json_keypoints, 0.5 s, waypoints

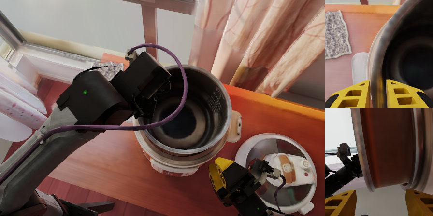R 258 -109 270, 58 81 -5, -13 4 -99, 48. L 360 119 298, 49 5 -87, 7 -100 -2, 12. Camera 155 -6 833, 33 11 -94, 31 -95 0
{"right": {"points": [187.5, -206.0, 275.8, 262.2, -110.0, 303.7, 253.2, -107.6, 236.3]}, "left": {"points": [301.3, 112.7, 402.4, 360.7, 103.2, 297.3, 358.3, 135.5, 298.1]}}

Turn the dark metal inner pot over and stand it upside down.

{"right": {"points": [190.3, -208.5, 286.5, 268.8, -118.7, 322.7, 266.9, -115.4, 255.0]}, "left": {"points": [301.9, 112.9, 404.1, 362.4, 108.2, 300.0, 360.6, 128.1, 300.0]}}
